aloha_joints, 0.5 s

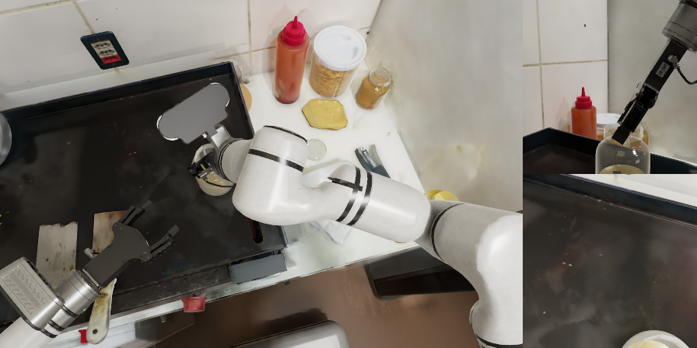R joints 112 83 -143 -44 -87 -72 216, 506 65 302, 47 21 -86, 40 -92 0, 59. L joints -8 -73 91 83 39 59 -97, 414 179 299, 53 -83 -15, -84 -54 0, 62. Camera 233 45 893, 34 -10 -94, -27 -96 0
[-0.142, -1.270, 1.582, 1.454, 0.682, 1.036, -1.700, 1.00, 1.962, 1.455, -2.497, -0.774, -1.516, -1.259, 3.762, 0.95]

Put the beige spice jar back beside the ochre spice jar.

[-0.142, -1.270, 1.582, 1.454, 0.682, 1.036, -1.700, 1.00, 2.012, 1.452, -2.478, -0.686, -1.490, -1.312, 3.703, 0.73]
